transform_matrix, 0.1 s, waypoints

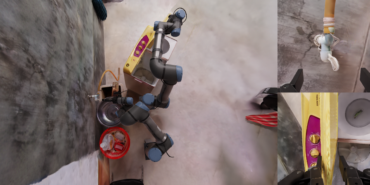R -194 -890 1122, 35 -22 -91, -77 50 -41, 30. L 464 -324 839, 95 -20 -24, -29 -24 -93, 88. Camera 116 -1 2259, -2 -25 -97, -100 10 0
right matrix: -0.543 -0.765 0.347 -0.194 -0.840 0.495 -0.222 -0.890 -0.002 -0.412 -0.911 1.122; gripper: 0.030
left matrix: -0.124 -0.287 0.950 0.464 -0.950 -0.241 -0.197 -0.324 0.285 -0.927 -0.243 0.839; gripper: 0.088

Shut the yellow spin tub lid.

right matrix: -0.541 -0.767 0.345 -0.213 -0.841 0.494 -0.222 -0.877 0.000 -0.410 -0.912 1.111
left matrix: -0.123 -0.294 0.948 0.465 -0.951 -0.237 -0.197 -0.324 0.283 -0.926 -0.250 0.839
